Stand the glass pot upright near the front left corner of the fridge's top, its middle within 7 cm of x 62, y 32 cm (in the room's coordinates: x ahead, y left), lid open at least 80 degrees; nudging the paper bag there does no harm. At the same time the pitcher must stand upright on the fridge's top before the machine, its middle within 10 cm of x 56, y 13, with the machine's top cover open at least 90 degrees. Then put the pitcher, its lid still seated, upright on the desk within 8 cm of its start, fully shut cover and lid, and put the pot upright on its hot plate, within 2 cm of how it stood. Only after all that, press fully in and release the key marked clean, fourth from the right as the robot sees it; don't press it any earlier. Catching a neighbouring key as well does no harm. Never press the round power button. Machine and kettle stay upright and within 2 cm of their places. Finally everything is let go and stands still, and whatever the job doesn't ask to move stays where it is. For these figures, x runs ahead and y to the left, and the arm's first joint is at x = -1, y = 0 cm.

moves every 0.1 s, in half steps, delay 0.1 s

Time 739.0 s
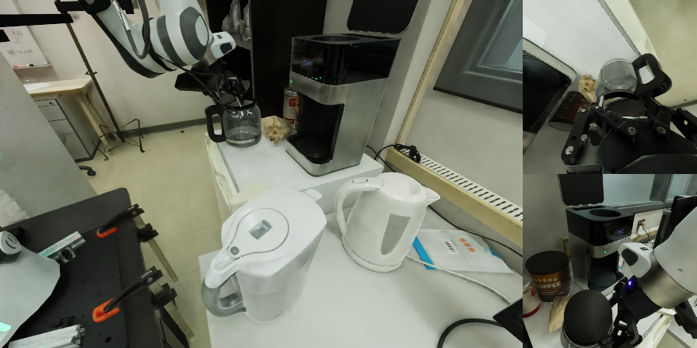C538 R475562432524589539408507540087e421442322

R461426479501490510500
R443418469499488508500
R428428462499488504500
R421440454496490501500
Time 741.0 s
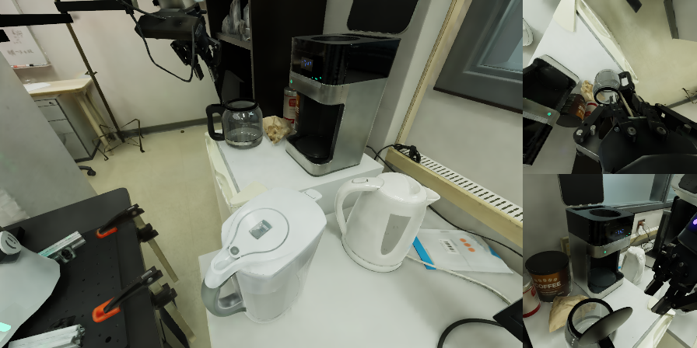C538 R463535412511594533405500532040e386431307

hold
R501502504
R501504504
R501502504
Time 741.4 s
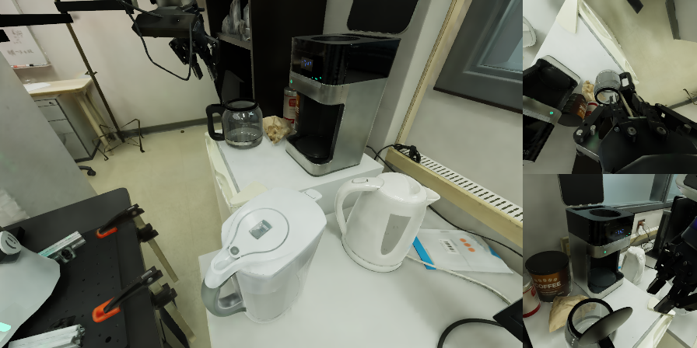C538 R463535412512594532405501532040e385431307

R501502504
R501502506
R501502506
R501502506
R501502506
R501500506
R501500506
R501498506
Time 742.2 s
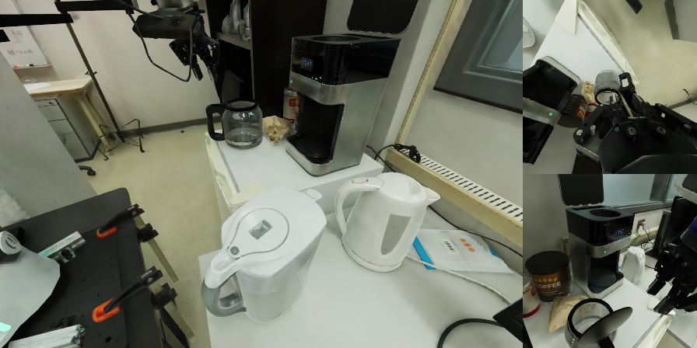C538 R463536412511594532405500532040e385431307

R501496506
R503496506
R503496504
hold
hold
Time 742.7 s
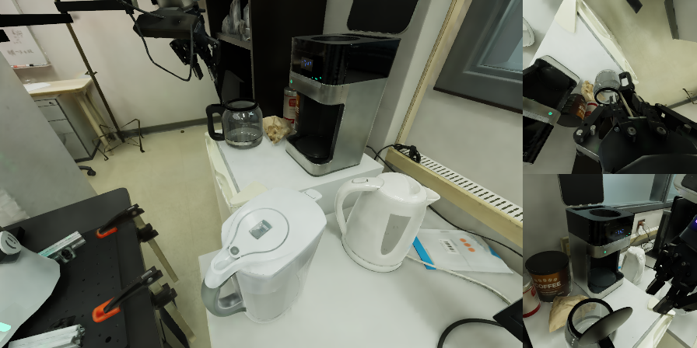C538 R463535412511594533405500532040e386431307

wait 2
R499504496498500498500e500500500
R498512486494498499500e502500500
R496528470488494500500e504500497
R491544449480492499500e507498495
R487564423469488498500e507498493
R482578401462484499500e509498491
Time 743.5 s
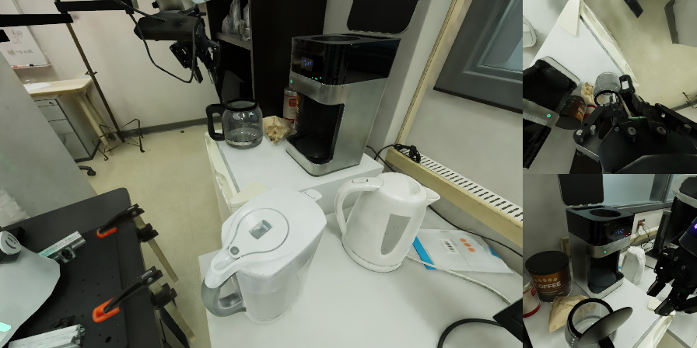C538 R463538410510595529404502529040e387431307

R480588382455484498500e509498491
R477592364449482499500e511498488
R477594346445480498500e511498488
R477592332441478496500e511498488
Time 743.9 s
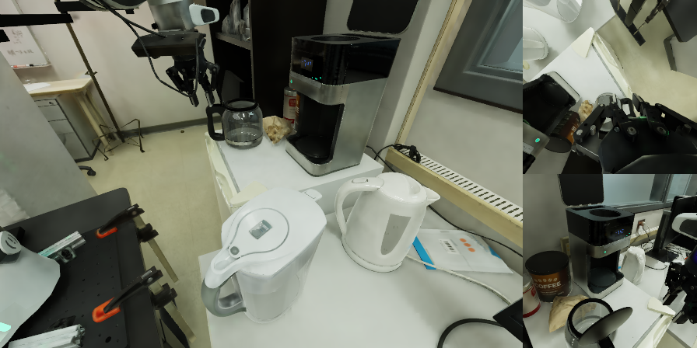C538 R460552391509599505401508515040e390430306

R479588319437476495500e511498488
R482582311434472493500e513498490
R487572304434470493500e513498490
R493560301434470491500e513500490
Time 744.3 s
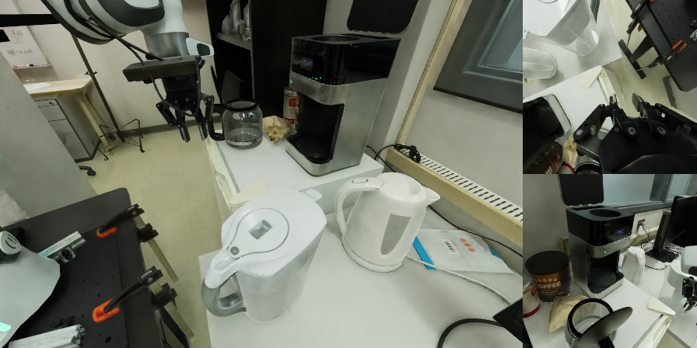C538 R458565365512596475401511496040e393430305

R499548302434468489500e513500492
R504534310436466487500e513500492
R509522319438466486500e511500492
R513510333442464486500e511500494
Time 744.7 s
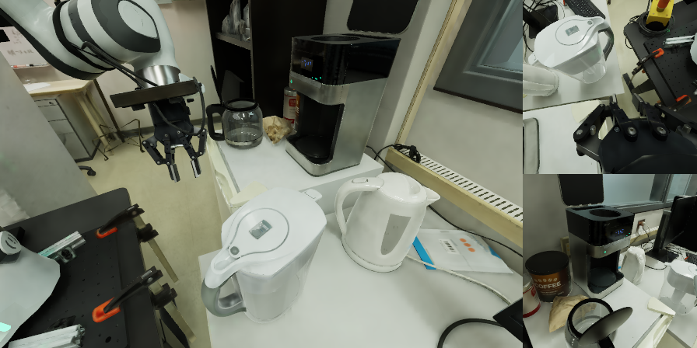C538 R459573337522583448404510475040e396430305

R519500346445464483500e509500495
R523492363449464483500e507500495
R524486382453464484500e508500497
R524482400459466483500e506500497
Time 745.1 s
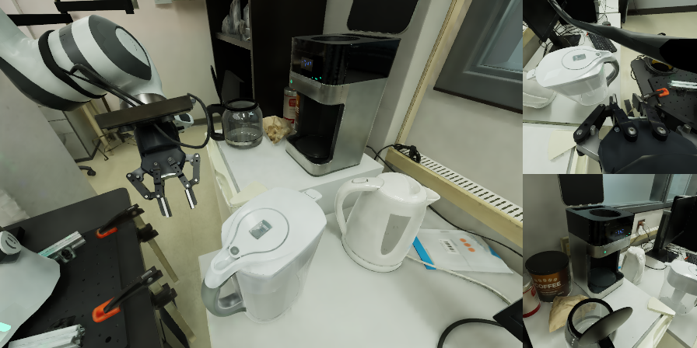C538 R463573318536567435410506457040e399431305

R525480416464468485500e504500497
R523480432470470486500e503500495
R519480447476474487500e501500496
R515482462482480488500e499500496
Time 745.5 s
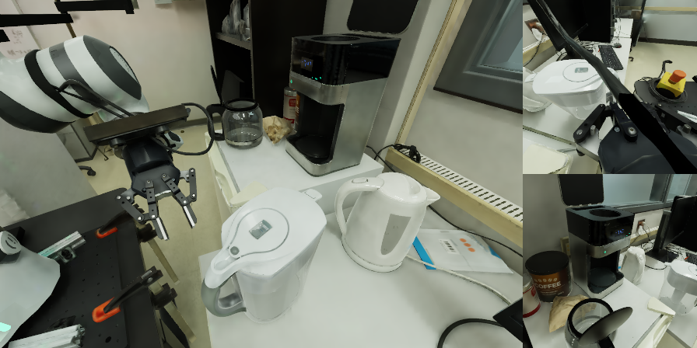C538 R467571305550551431419499441040e401431306

R510484472488486489500e497498494
R506488483495492491500e495498495
R503490490497494490500
R501492492499496492500
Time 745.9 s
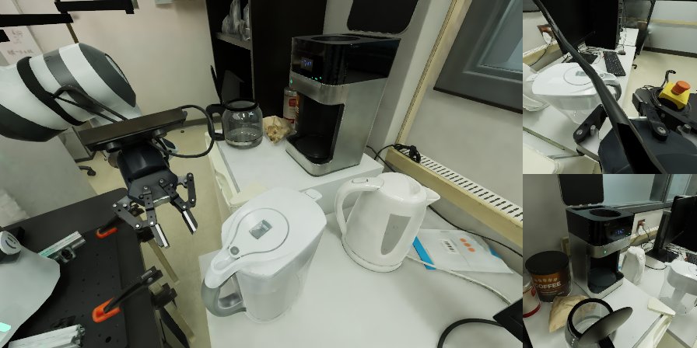C538 R468571303554548431422497437040e401431306

R501492492499498492500
R501492490499498492500
R501494492501498494500
R499496494
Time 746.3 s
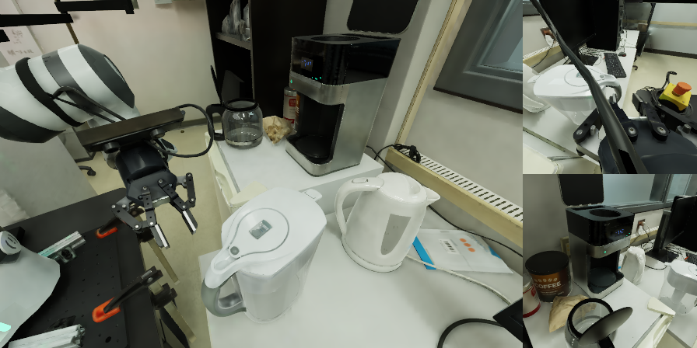C538 R468570302556546431423499436040e401431306

R499496496
R500496500
R500494502
R500494502
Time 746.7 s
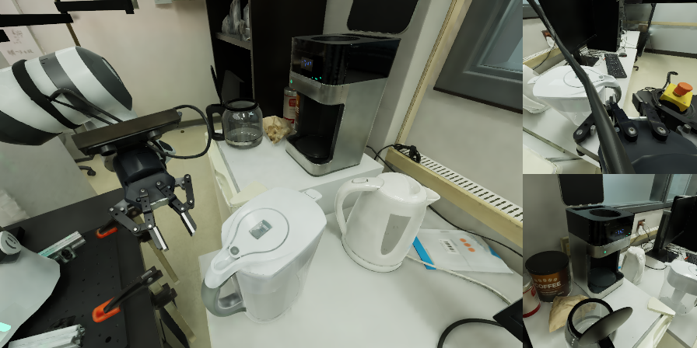C538 R468570302557545432423500436040e401431306

R500496500
hold
hold
hold
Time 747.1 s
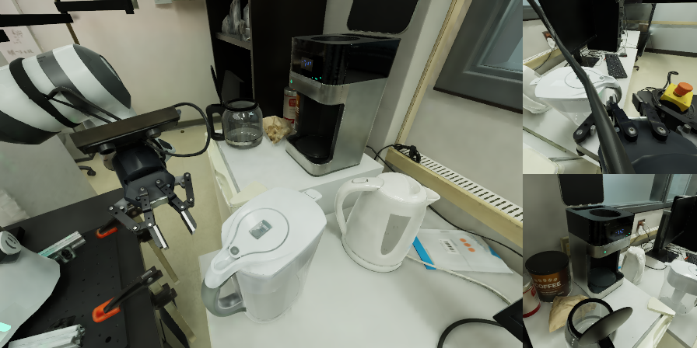C538 R468569302557546432423501436040e400431305

hold
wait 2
R511526488
R519552477
R526574468
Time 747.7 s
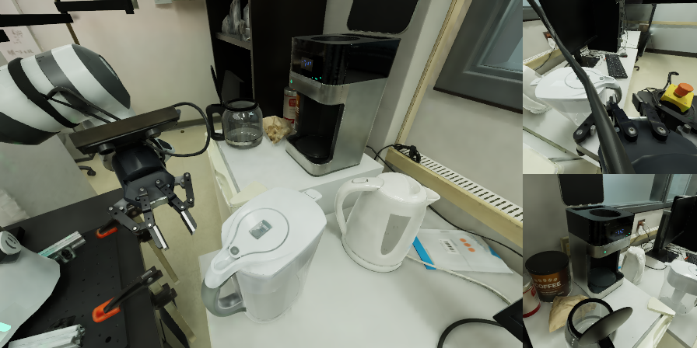C538 R469570301559545432424501435040e402431306

R529594460
R533600459500502502500
R532590467
R532580471
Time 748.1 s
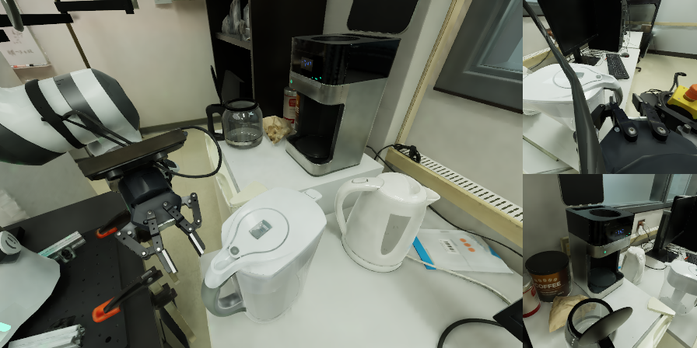C538 R472577295560544433425500434040e410434311

R531568476503504504500
R529556478505504503500
R522546485505506503500
R518540487504506501500
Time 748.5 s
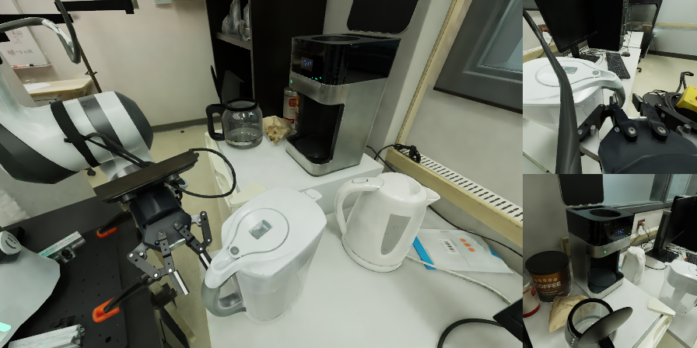C538 R476583291559543432425499434040e418438316

R517536490506504501500
R515536490506504501500
R514536488506504501500
R514536486504504501500
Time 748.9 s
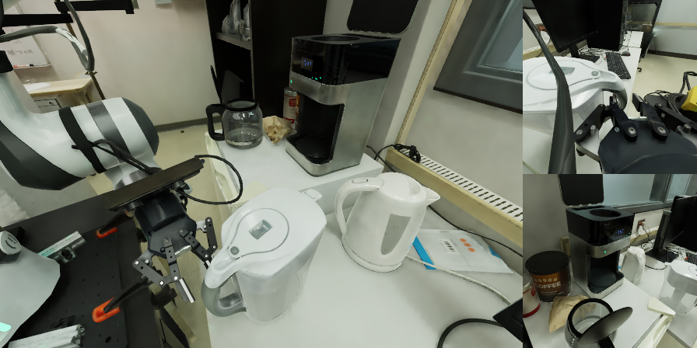C538 R479585289559543432425500434040e421440317

R514536488505504503500
R513536490505504503500
R509534493505504503500
R506530497504504501500
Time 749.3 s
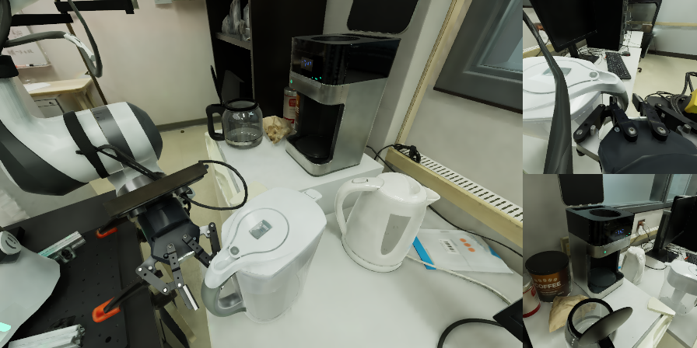C538 R480586287559543432425499434040e423440317

R504528499506504501500
R502528502506504501500
R502526502506502501500
R502524500
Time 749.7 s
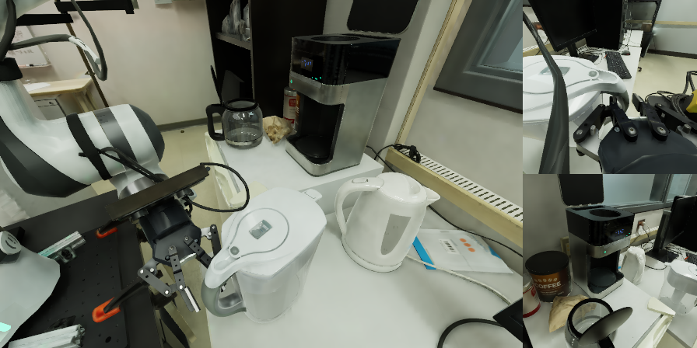C538 R480588287559544432424500434040e424441317

R502518500
R502510500
hold
hold
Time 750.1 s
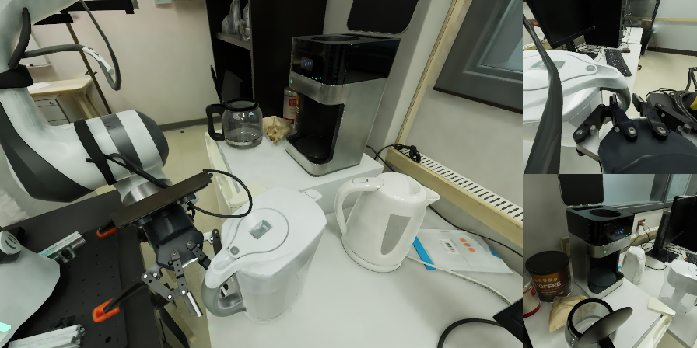C538 R481590286558545432424500435040e426443318

R498496502
R498496502
R498496502
R498496502
R498496500
R498496500
R498496500
R498496500
R498496498500500500460
R498496498500502500460
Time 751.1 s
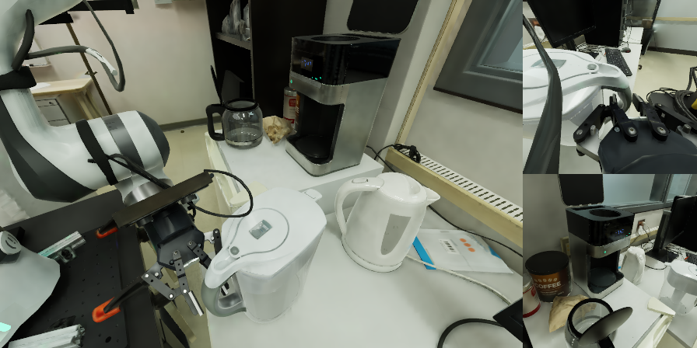C538 R481591287558546433424500435038e427443319

R498496498500502500464
R498496498500502500473
R498496498500500500476
R498496498500500500476
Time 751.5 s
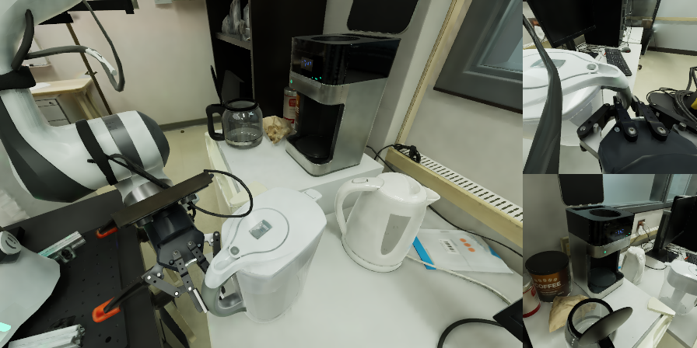C538 R481591287558546433424500435024e427443318

R498496498500500500476
R498496498
R498496498
R498496498
R500496500
R502464500496510488490
R502434500495518477490
R504404499491526465490
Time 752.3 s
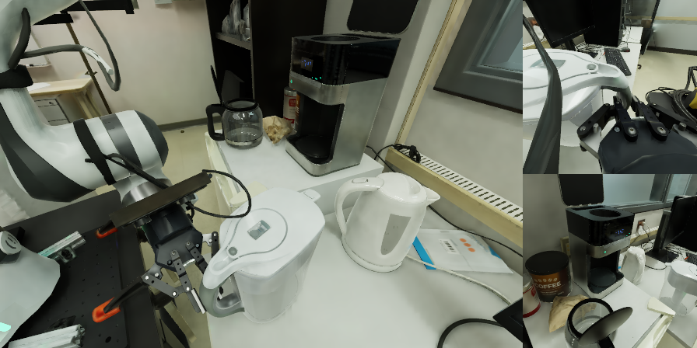C538 R479589286556545431422501438024e425442318

R508380501488528455490
R511400507491520463490
R511428507492512473490
R511450505495506480490
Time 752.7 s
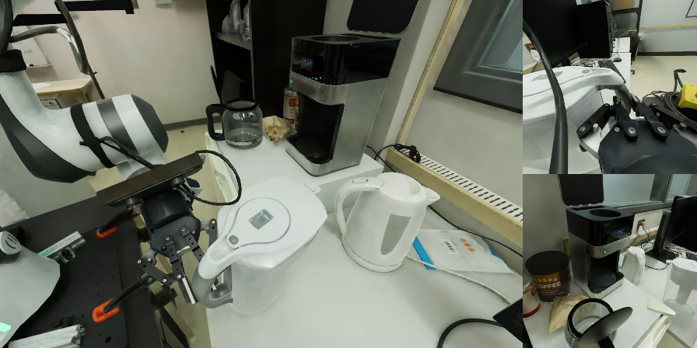C538 R479579286553536424416509446026e421440317

R508464501496504484490
R508468501494504485490
R510470503494504485490
R511474505496502486490
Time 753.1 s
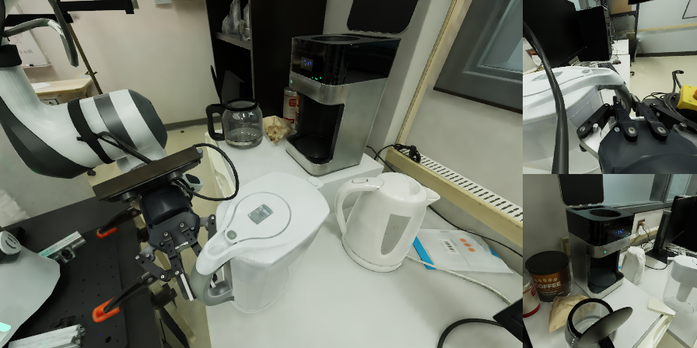C538 R479577286553534423416510447026e420439316

R511482509499500490490
R509490507
R506496503
R504500499
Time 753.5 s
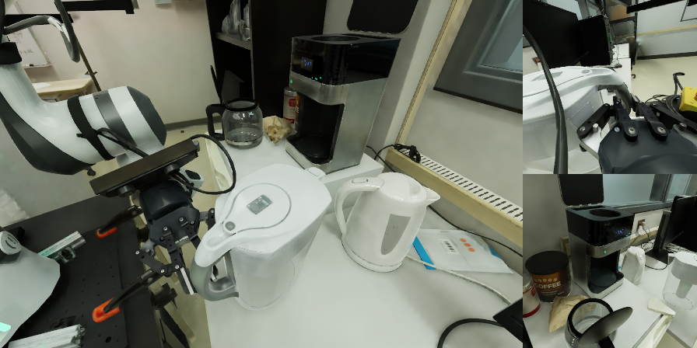C538 R480574287555531422417514447026e418438316

hold
R502504498
R502504498
R502504498
R502504498
R502504498
R500504498
R500504498
R500504498
R524466511500494500490
R548426526498484498490
R570388539497476496490
R583362547499470494490
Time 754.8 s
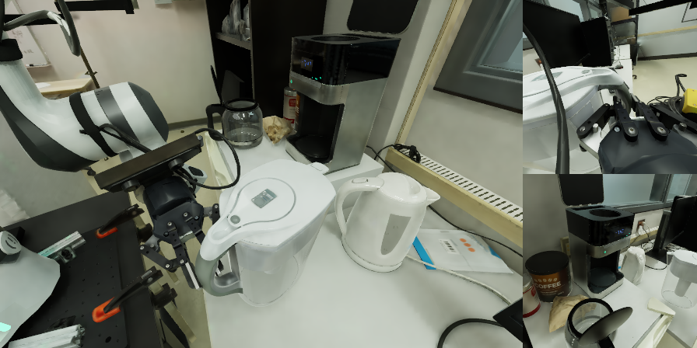C538 R485570289557529424418514444026e415436313

R576356554501470494490
R563360558501470496490
R536386568499474496490
R515410579500476498490
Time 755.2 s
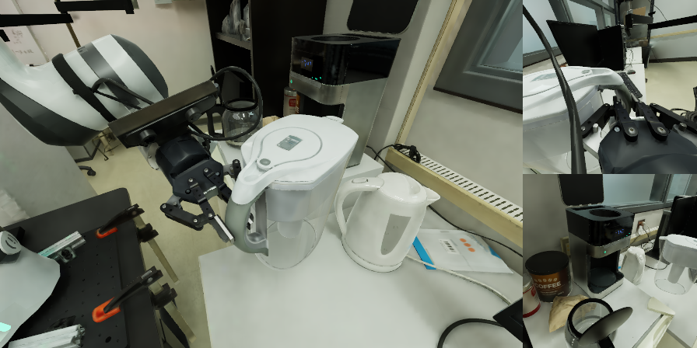C538 R496552297566528430425517436026e405432304

R500440573498480498490
R481464581498484500490
R470478589498488500490
R465484596498490500490
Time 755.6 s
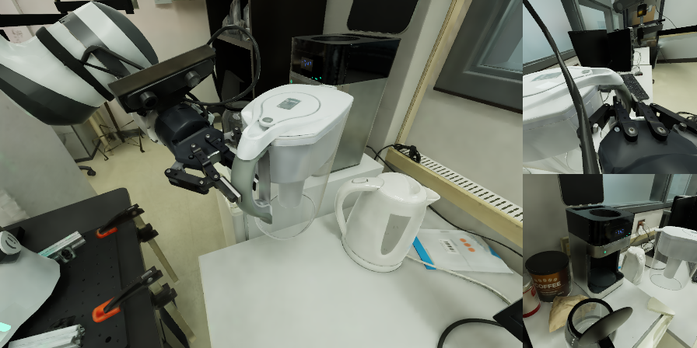C538 R495546305570528434429517432026e399430300

R466484606498492500490
R469486609496494501490
R471490611496496501490
R482494587
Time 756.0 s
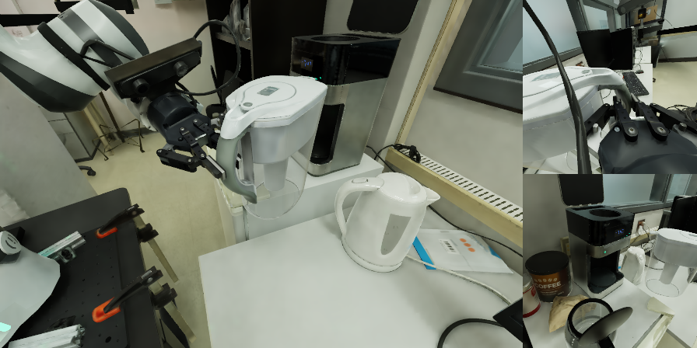C538 R488545319571528435430518431026e398430303

R482498589
R480500592
R474498601
R480498588
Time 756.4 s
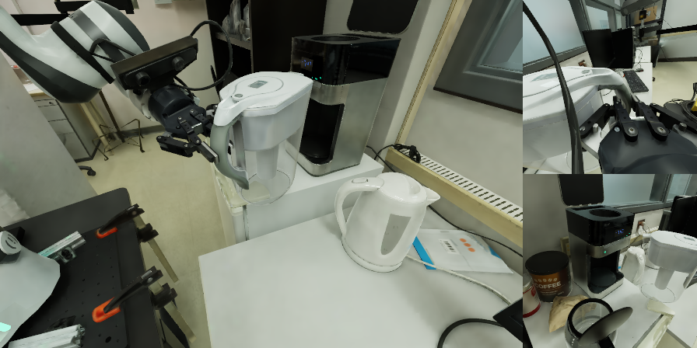C538 R485545328571528435430517431026e399431308

R478498592496494499490
R477498594
R472498601
R478498586
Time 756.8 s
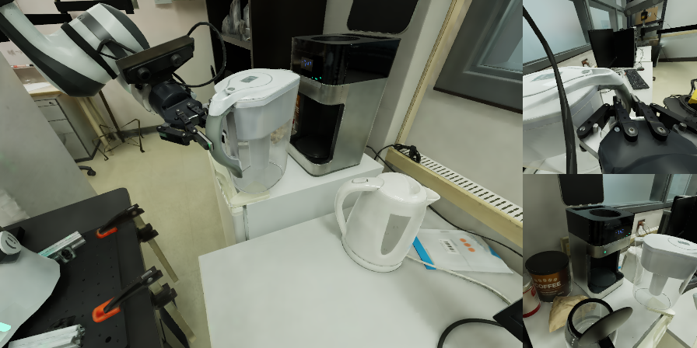C538 R480546340571528436431517430026e401433315

R476498590
R474500592
R470498601
R476498586
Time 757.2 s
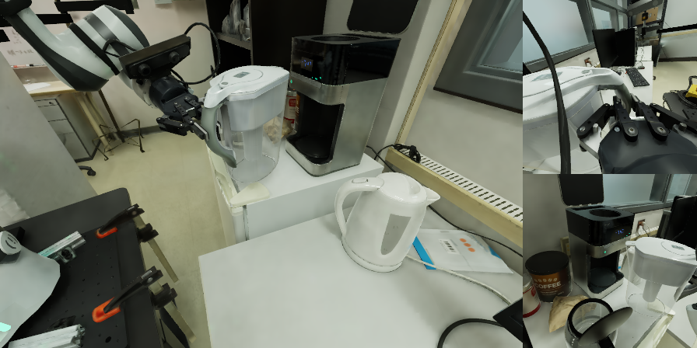C538 R475546351572527436431517430026e402435321

R476508586
R479514580
R482516571
R486526557
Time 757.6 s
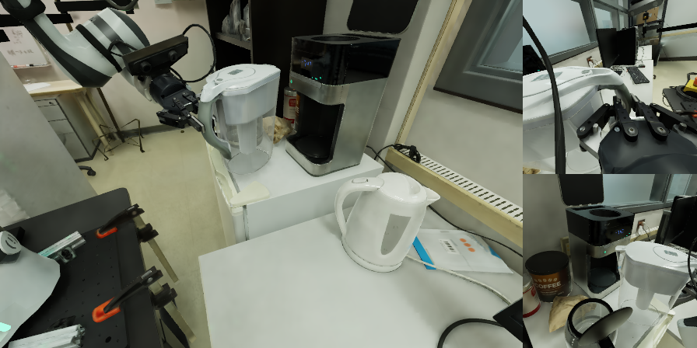C538 R472547361572528436431517430026e403438327

R492532542
R496532529
R497530523
R499524518
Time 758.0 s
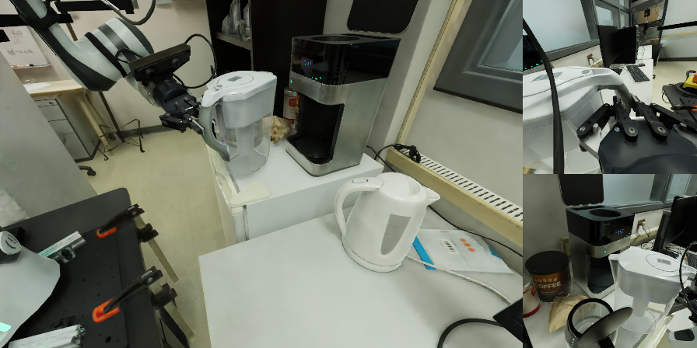C538 R471552364571528436431515429026e405441332

R499520518
R500518518
R500518518
R500518518
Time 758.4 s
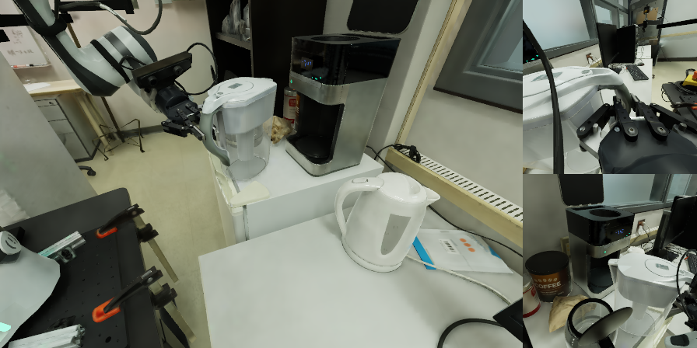C538 R470555364571527435430515430026e406443335

R502514518
R502512518
R502510518
R502508518
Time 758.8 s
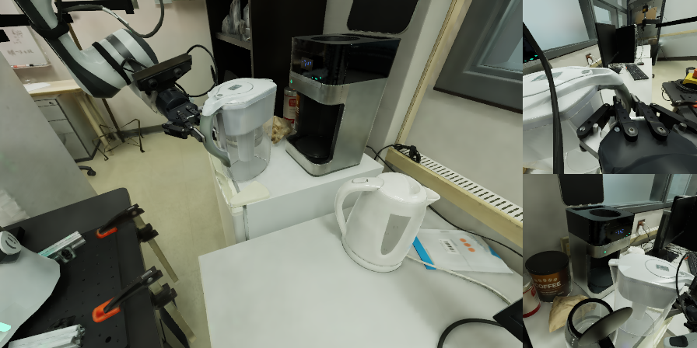C538 R470556364571527435430516430026e407444336

R502508518
R502508518
R504508516
R504506512
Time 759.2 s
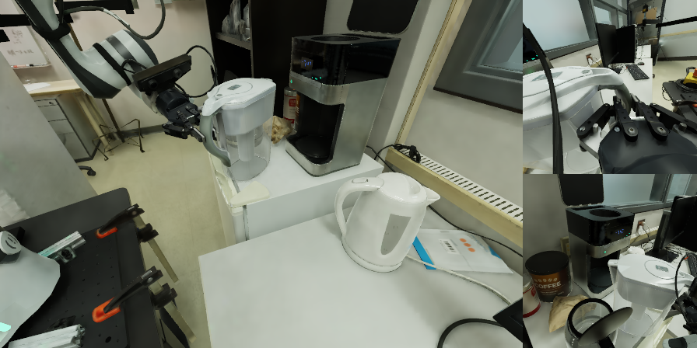C538 R470556365571526435430516430026e407444336

R505506507
R503504504
R502504502
hold
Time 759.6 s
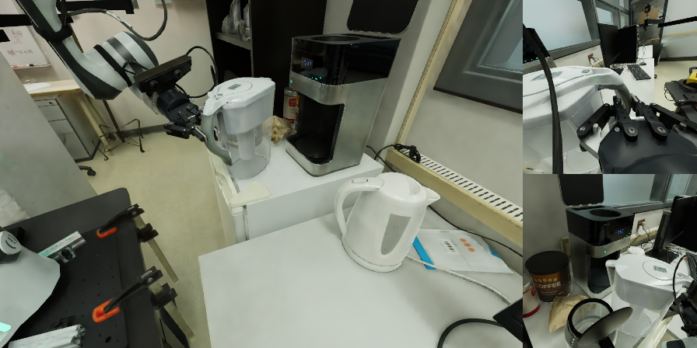C538 R470557366573526436432517429025e407445337

hold
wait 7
R500504500501500504515
R500504500500500502515
R498502500500500502515
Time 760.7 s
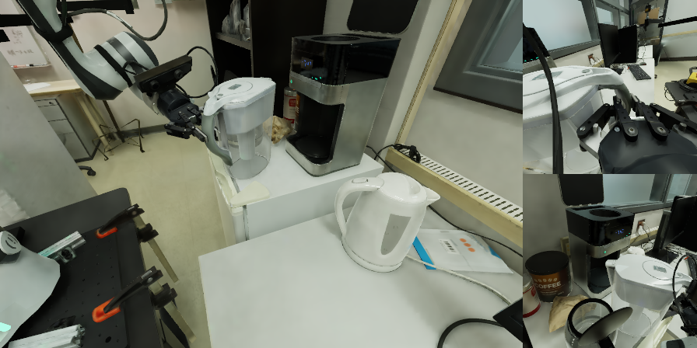C538 R471557366573526436432517429028e407445337

R495502497500502502509
R497502494
R497502492
R497502492
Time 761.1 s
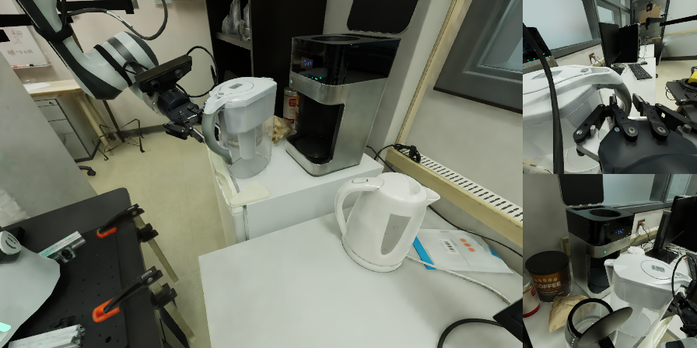C538 R471557367573526437432517428040e407445337

R497502492
R497502492
R497502492
R499500492
R494496499500494512500
R487492506499488520500
R481488509500482526500
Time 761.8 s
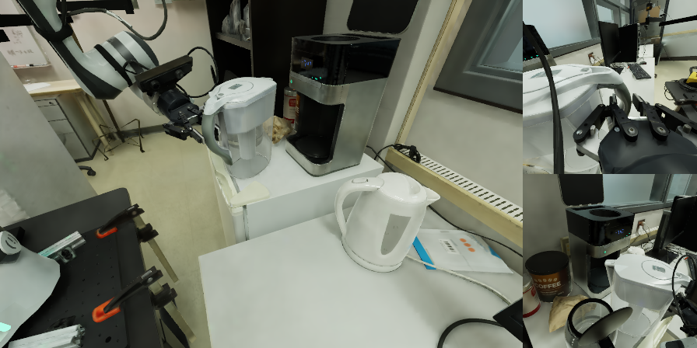C538 R470558367572529437432514428040e407444336

R479484509502482526500
R477482507501482524500
R476482503501484522500
R474484500499484522500
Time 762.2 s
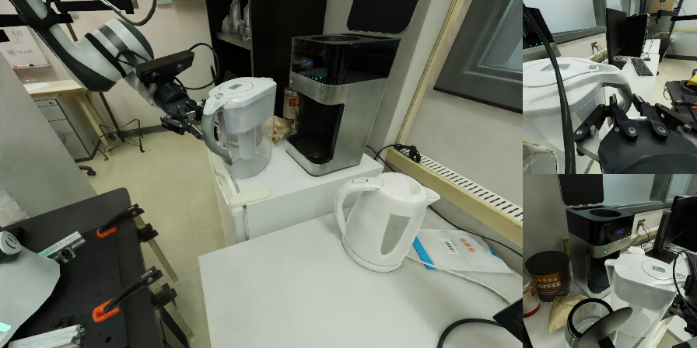C538 R469556370573538443437506423040e404440330

R473486498499484522500
R477490495498488516500
R483494490499492510500
R484498490499496506500
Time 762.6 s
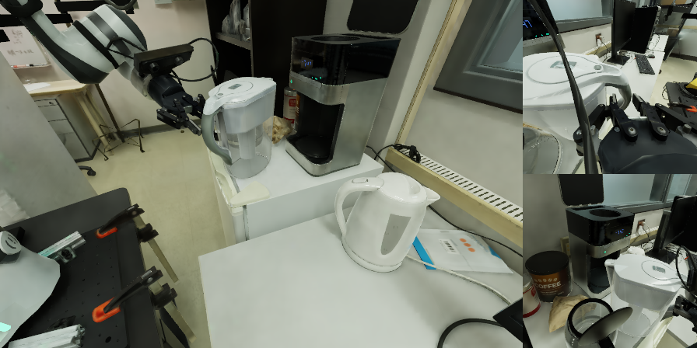C538 R467554371573544447441501419040e402437326

R486502490
R487502492
R487502492
R489500493
